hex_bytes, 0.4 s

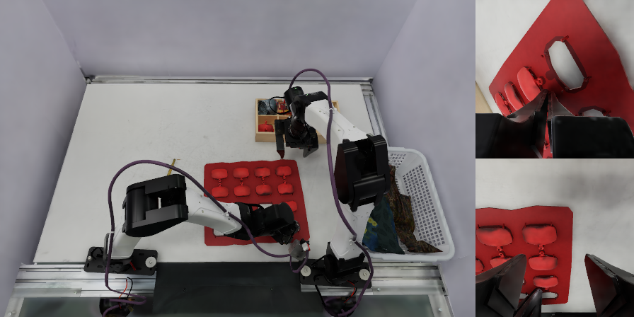R 192 860 526, 1 98 18, 100 -2 4, 65. L 157 927 336, 65 71 27, -46 65 -61, 0. Camera 944, 1 86 51, 100 -1 0

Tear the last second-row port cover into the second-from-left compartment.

5317B08588107207C23418058037FE8058057FCFFF
